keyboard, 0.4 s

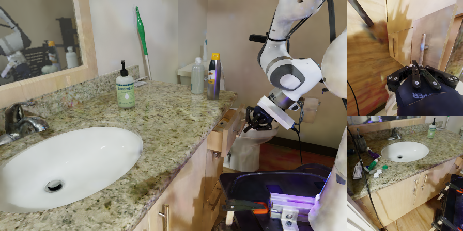R 297 449 886, -51 82 25, -73 -57 37, 0. Camera 356, 0 40 92, 100 0 0

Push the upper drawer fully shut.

> a51 f1 w26 i4 j8 x1
